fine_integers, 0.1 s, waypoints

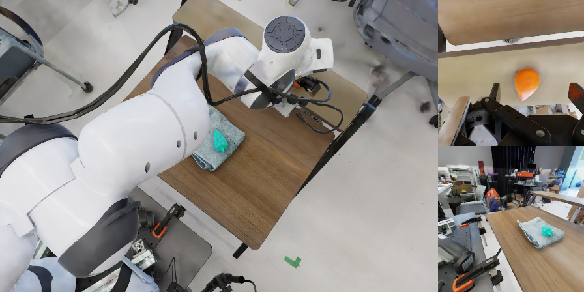R 840 -156 178, 38 -6 -92, 9 100 -3, 89. Camera 381 -259 948, 22 18 -96, 64 -77 0
84003,-15590,17823,1146,27444,-662,8946

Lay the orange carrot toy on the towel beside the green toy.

85318,-15902,17651,2045,27575,-464,8980
